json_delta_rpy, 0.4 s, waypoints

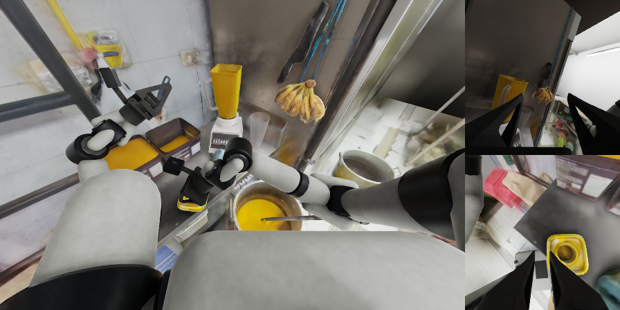R 293 205 121, -4 66 -75, 98 -13 -17, 24. L 486 239 376, 45 -78 44, -89 -34 32, 74. Base. Camera 66 60 544, 69 0 -72, 0 -100 1

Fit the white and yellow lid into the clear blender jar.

{"right": {"position": {"x": -0.3, "y": 0.1, "z": 0.3}, "grip": 0.25}, "left": {"position": {"x": 0.1, "y": -0.1, "z": -0.2}}, "base": {"forward": 7.8, "left": -2.5, "turn_left": 0.0}}
